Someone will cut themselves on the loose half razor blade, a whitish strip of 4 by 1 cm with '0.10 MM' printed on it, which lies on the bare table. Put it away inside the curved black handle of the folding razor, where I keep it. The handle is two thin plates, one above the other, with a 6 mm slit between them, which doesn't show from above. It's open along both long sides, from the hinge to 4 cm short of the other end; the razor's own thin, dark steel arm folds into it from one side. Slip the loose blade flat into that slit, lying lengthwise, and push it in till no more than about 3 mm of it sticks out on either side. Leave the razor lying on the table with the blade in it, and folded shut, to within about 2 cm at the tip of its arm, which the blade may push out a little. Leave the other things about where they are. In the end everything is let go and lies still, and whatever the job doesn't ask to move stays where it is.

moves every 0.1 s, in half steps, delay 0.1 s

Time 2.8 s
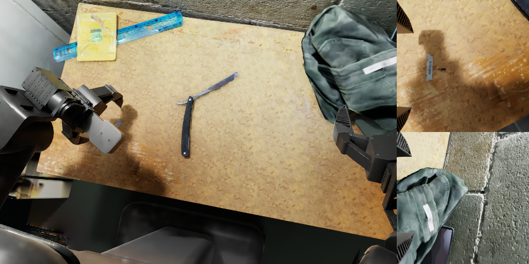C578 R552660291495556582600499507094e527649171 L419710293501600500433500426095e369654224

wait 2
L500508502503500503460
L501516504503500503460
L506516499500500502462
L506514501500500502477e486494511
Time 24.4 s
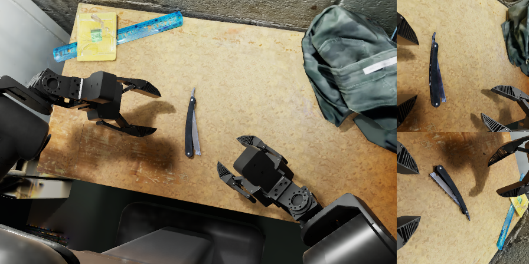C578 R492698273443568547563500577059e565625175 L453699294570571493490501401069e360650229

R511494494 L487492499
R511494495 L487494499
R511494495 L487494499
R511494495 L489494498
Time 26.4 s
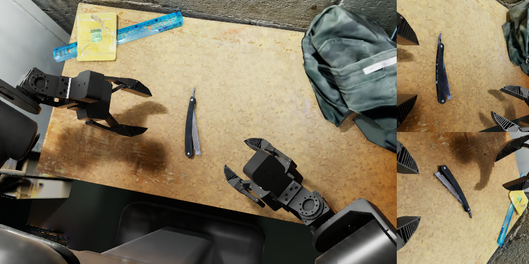C578 R495697271443568546563500577059e567621174 L450697294571570493489501401069e358648228

done
